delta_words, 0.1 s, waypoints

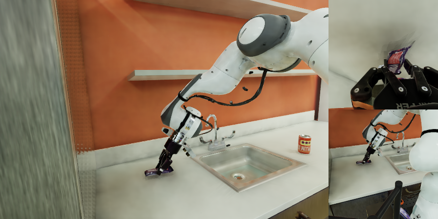R -50 403 734, -55 83 -9, 14 -2 -99, 42. Camera 541, -1 14 99, 100 5 0

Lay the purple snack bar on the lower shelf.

R right 28 up 112 near 15 cw 7 tipright 4 close 40
